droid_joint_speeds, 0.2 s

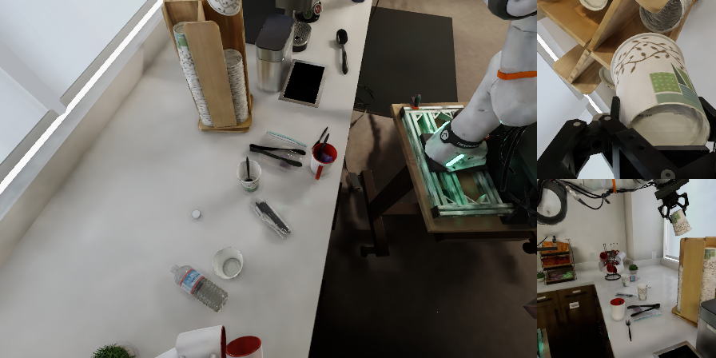R joints -15 25 7 -55 -3 112 -51, 776 -141 565, 51 -9 -86, -55 73 -40, 68. Camera 695 539 857, 0 -45 -89, -100 1 0

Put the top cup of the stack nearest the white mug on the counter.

[0.00, -0.38, 0.02, -0.53, 0.03, 0.14, 0.03, 0.23]
